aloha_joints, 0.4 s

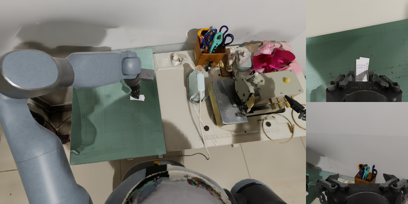R joints -122 55 121 121 66 -34 -56, 292 -453 383, 89 37 -26, 37 -93 -2, 103. L joints 127 79 -68 -88 -65 28 39, 474 49 22, -1 -3 -100, -98 21 0, 27. Camera 113 15 893, 34 -4 -94, -12 -99 0
[2.209, 1.380, -1.182, -1.530, -1.137, 0.495, 0.675, 0.26, -2.130, 0.963, 2.113, 2.104, 1.151, -0.601, -0.969, 1.00]

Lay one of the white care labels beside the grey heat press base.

[2.215, 1.380, -1.182, -1.527, -1.137, 0.495, 0.671, 0.27, -2.130, 0.963, 2.113, 2.104, 1.151, -0.601, -0.969, 1.00]
